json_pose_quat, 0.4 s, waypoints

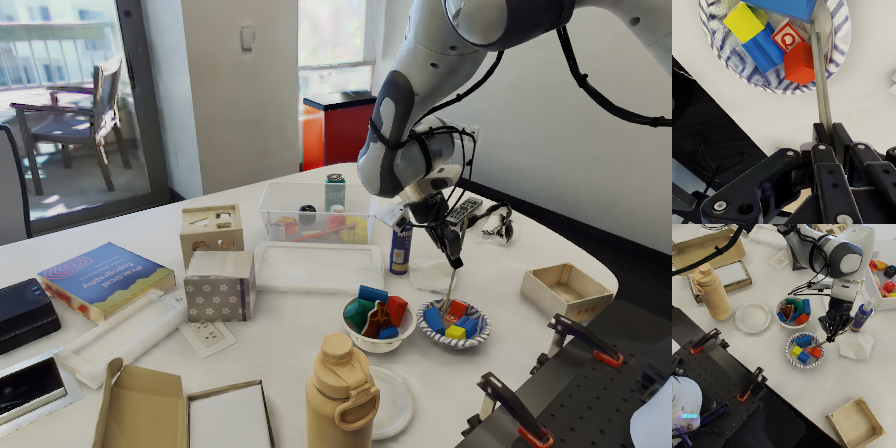R 465 -197 129, -47 -24 -85, 81 -50 -31, 9. Camera 40 528 644, 66 -59 -48, -66 -75 3
{"arm": {"position": [0.465, -0.197, 0.129], "rotation": [0.021, -0.821, -0.501, 0.275], "gripper": 0.009}}

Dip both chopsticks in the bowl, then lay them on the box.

{"arm": {"position": [0.470, -0.224, 0.216], "rotation": [0.034, -0.822, -0.511, 0.249], "gripper": 0.000}}
